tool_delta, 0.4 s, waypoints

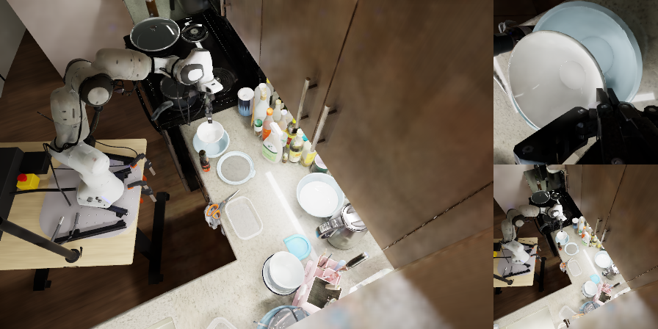R -178 1269 922, 4 90 -43, -6 43 90, 5. Camera 1432, 0 88 47, 100 0 0

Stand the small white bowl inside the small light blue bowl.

R501533589496501500496
